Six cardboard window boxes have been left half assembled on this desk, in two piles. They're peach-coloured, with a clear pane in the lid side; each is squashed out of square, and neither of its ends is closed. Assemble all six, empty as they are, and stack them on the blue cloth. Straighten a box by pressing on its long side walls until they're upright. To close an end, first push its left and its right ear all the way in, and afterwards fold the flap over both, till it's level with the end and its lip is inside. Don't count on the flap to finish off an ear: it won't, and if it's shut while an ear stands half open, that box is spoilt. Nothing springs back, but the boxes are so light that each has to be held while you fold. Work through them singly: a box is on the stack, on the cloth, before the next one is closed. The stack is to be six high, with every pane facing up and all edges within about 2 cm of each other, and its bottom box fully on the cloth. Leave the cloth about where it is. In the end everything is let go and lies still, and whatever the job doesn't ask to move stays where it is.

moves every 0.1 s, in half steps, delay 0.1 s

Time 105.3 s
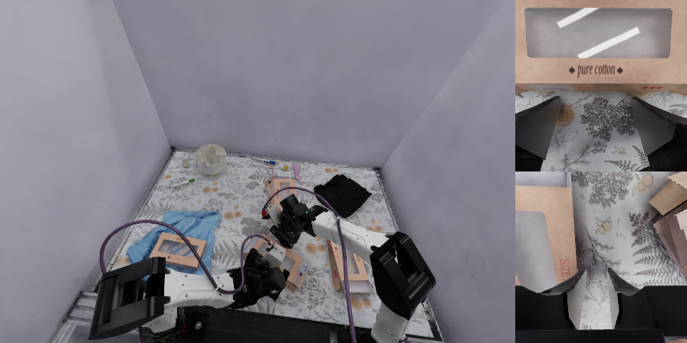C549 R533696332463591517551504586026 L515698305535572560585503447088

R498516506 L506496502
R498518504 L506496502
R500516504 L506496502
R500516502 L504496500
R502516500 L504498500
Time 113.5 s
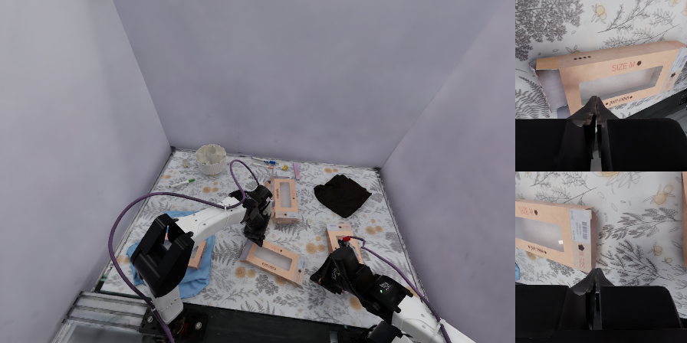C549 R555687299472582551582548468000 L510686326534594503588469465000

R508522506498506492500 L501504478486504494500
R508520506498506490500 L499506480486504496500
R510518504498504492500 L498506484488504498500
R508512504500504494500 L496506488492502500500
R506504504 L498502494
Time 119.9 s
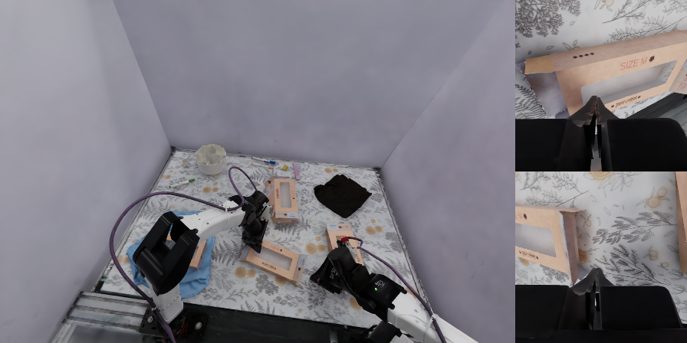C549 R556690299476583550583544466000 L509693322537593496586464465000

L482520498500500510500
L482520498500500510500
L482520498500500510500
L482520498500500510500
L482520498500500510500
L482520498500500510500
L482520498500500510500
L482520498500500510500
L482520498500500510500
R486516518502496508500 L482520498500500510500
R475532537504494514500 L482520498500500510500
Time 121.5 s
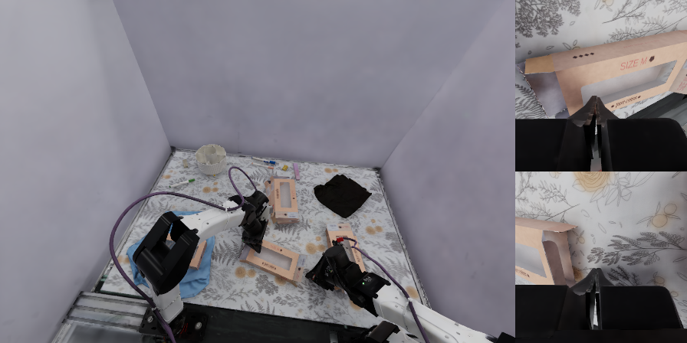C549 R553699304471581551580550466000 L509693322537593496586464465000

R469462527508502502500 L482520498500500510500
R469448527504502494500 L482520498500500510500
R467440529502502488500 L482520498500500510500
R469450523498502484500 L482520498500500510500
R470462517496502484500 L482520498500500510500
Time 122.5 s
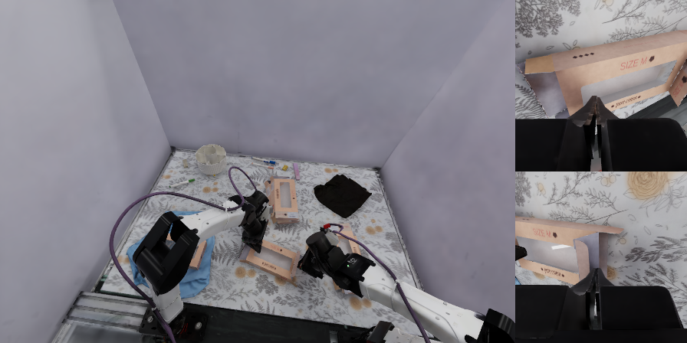C549 R545689309480585548585540465000 L509693322537593496586464465000

R519454546521480541500 L482520498500500510500
R548474579517494542500 L482520498500500510500
R563498600515504528500 L482520498500500510500
R522508573508496516500 L482520498500500510500
R493508538506488508500 L482520498500500510500
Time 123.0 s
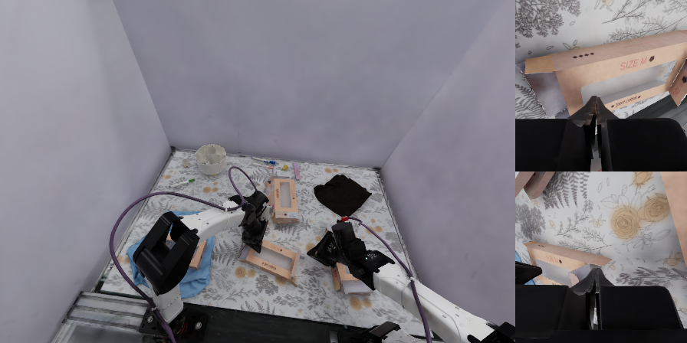C549 R558690321473580553576552460000 L509693322537593496586464465000

R472488517510484508500 L482520498500500510500
R474478513512486508500 L482520498500500510500
R478482511508488506500 L482520498500500510500
R480484507508488506500 L482520498500500510500
R482486506506490504500 L482520498500500510500
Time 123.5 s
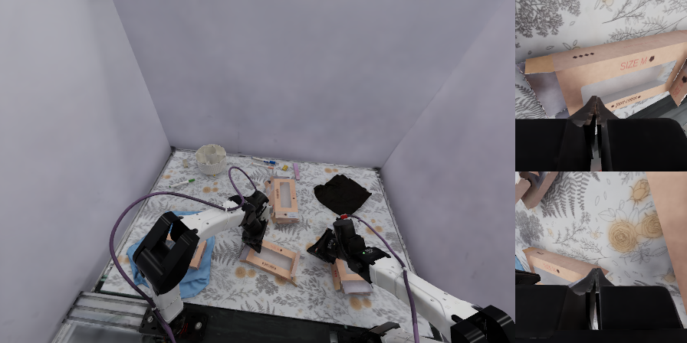C549 R556690323469579554576554464000 L509693322537593496586464465000

R486488506506492504500 L482520498500500510500
R490490504 L482520498500500510500
R494492506 L482520498500500510500
R498494504 L482520498500500510500
R500496504 L482520498500500510500
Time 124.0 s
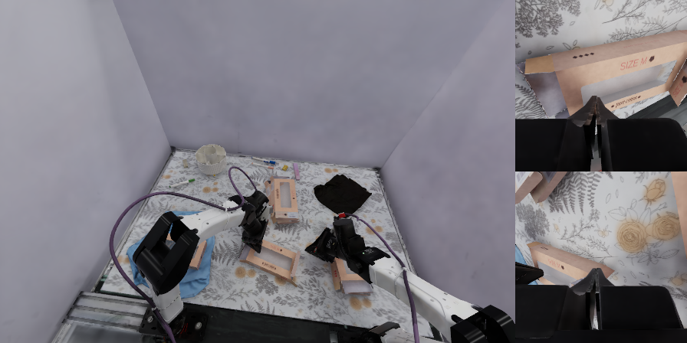C549 R555689323466577554576556468000 L509693322537593496586464465000

R500496504 L482520498500500510500
L482520498500500510500
L482520498500500510500
L482520498500500510500
L482520498500500510500
L482520498500500510500
R506530498496502498500 L482520498500500510500
R510560498496504498500 L482520498500500510500
R510576490494508494500 L482520498500500510500
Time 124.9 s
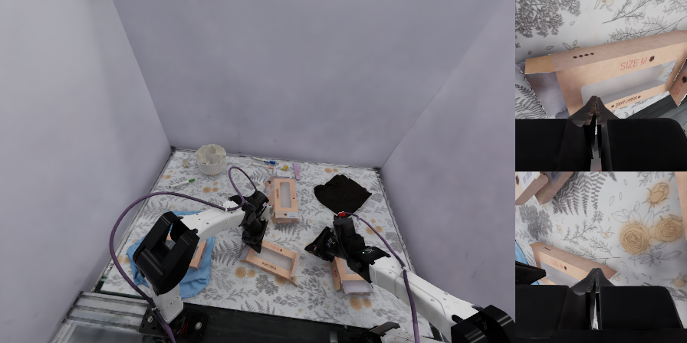C549 R554689325465576555576557469000 L509693322537593496586464465000

R511586478492512492500 L482520498500500510500
R503554470496510494500 L482520498500500510500
R495522470502510498500 L482520498500500510500
R495512460502510498500 L482520498500500510500
R499510452500512498500 L482520498500500510500
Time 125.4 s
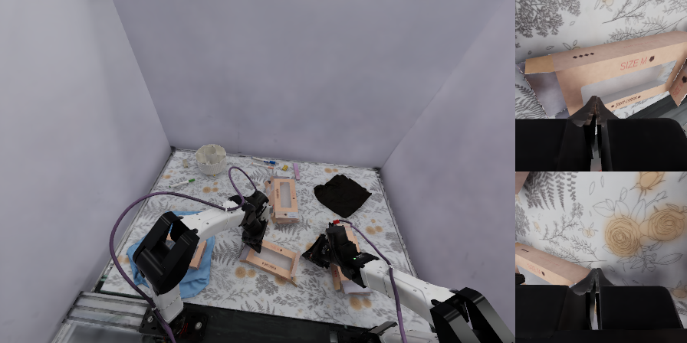C549 R552698319467578553578554468000 L509693322537593496586464465000

R495510458500512498500 L482520498500500510500
R493512470500512498500 L482520498500500510500
R484508492500510498500 L482520498500500510500
R476502509500510500500 L482520498500500510500
R478504515500510500500 L482520498500500510500
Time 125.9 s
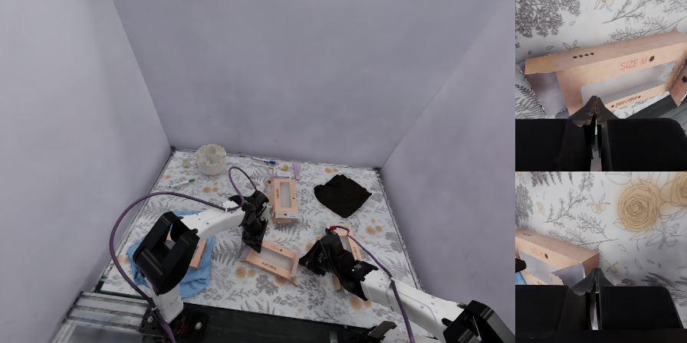C549 R547697315466577555578556470000 L509693322537593496586464465000

R481502521500510500500 L482520498500500510500
R498512500496510496500 L482520498500500510500
R508518482492508496500 L482520498500500510500
R537508453490516494500 L482520498500500510500
R568500424486524494500 L482520498500500510500
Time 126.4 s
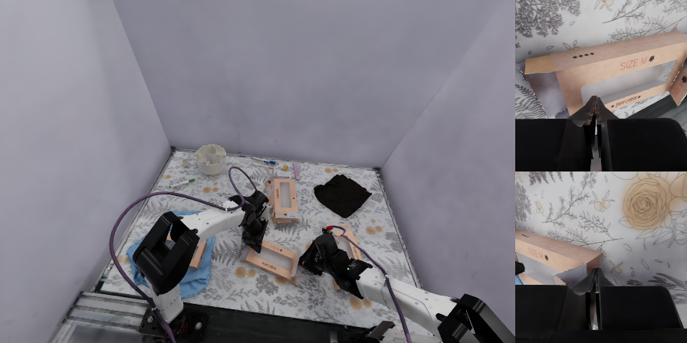C549 R546697315469578554578553468000 L509693322537593496586464465000

R551480399492524496500 L482520498500500510500
R527472391498522496500 L482520498500500510500
R489494386498510494500 L482520498500500510500
R479522387494506492500 L482520498500500510500
R496570410490502486500 L482520498500500510500
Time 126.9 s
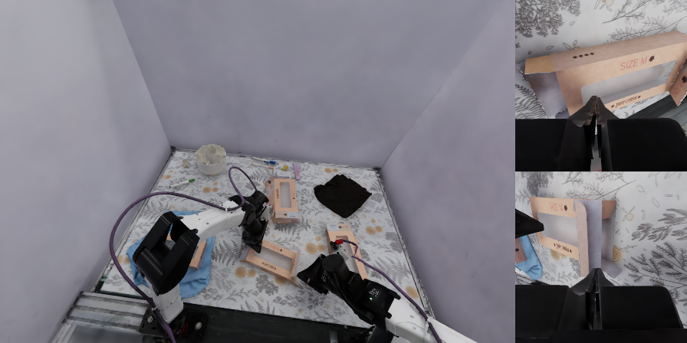C549 R541686295461573557575561474000 L509693322537593496586464465000

R508596436492502484500 L482520498500500510500
R532590487492506486500 L482520498500500510500
R537566523494508492500 L482520498500500510500
R529524555500510502500 L482520498500500510500
R524504567502510504500 L482520498500500510500
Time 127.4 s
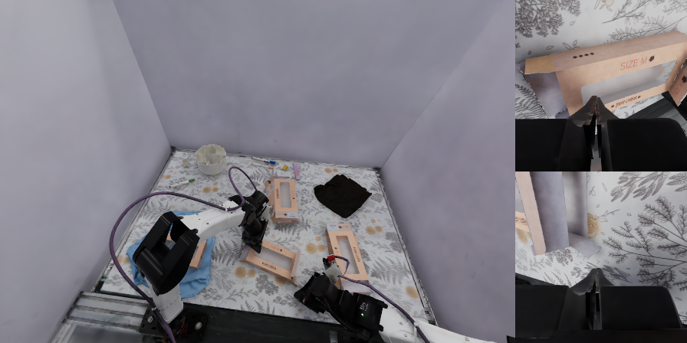C549 R542697291465577553578555470000 L509693322537593496586464465000

R511502554502504502500 L482520498500500510500
R495496546504502504500 L482520498500500510500
R479492539506502502500 L482520498500500510500
R471492535506504502500 L482520498500500510500
R471496527506504500500 L482520498500500510500
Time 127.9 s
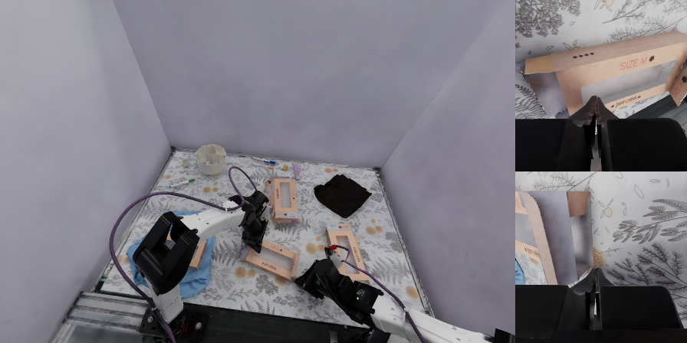C549 R542697300466577554577556468000 L509693322537593496586464465000

R475500521504504498500 L482520498500500510500
R500500500500500500500 L482520498500500510500
L482520498500500510500
L482520496500500510500
L482520496500500510500
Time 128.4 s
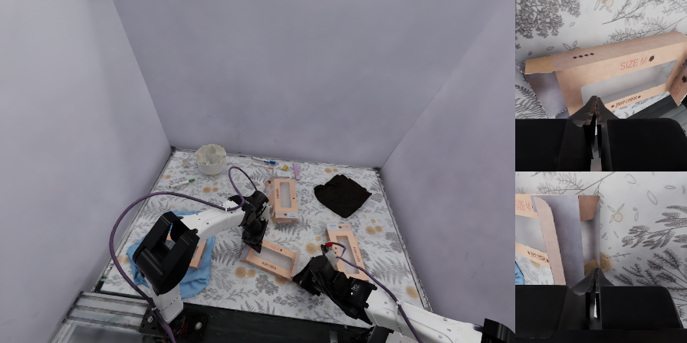C549 R541697300468578554578554468000 L509693323537593496586464465000

R520510485496498502500 L482520496500500510500
R539518471492494502500 L482520496500500510500
R547502471490496496500 L482520496500500510500
R551488477490498486500 L482520496500500510500
R561464480487502468500 L482520496500500510500
R574444486487508454500 L482520496500500510500
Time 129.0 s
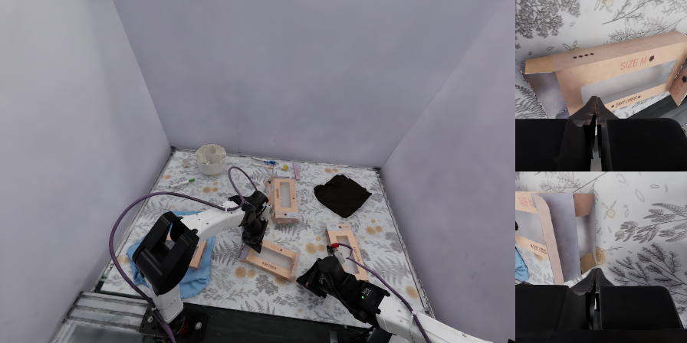C549 R546691298466578552578555469000 L509693323537593496586464464000

R556430493483506446500 L482520496500500510500
R542436493478506439500 L482520496498500512500
R526470493474504439500 L482520496498500512500
R518494494474502443500 L482520496498500512500
R532516489479506457500 L482520496500500510500
